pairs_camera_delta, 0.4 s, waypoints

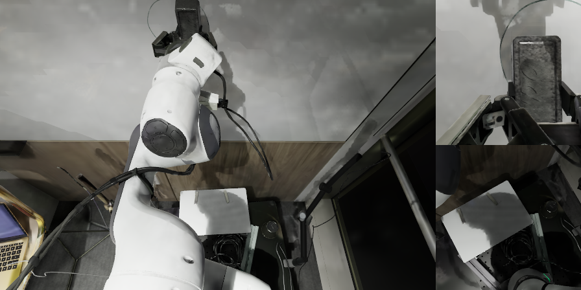R -68 -277 562, 3 -78 62, -100 -3 1, 51. Camera 1054, 0 -54 -84

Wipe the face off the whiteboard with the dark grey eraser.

position x=+54 y=-18 z=+31 rotation rx=-8.6 ry=+0.5 rz=+0.3 grip=-40
